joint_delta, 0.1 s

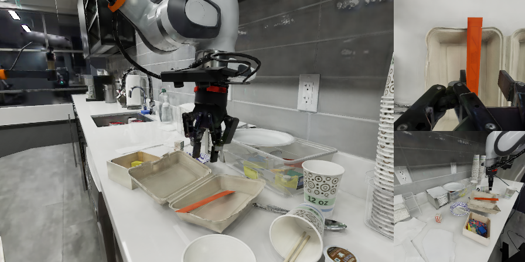R joints 5 3 -17 -124 -5 117 -20, 480 -121 150, -20 -4 -98, -18 98 -1, 45. Camera 130 -491 330, 64 73 -23, 75 -67 -2

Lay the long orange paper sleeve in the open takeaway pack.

done
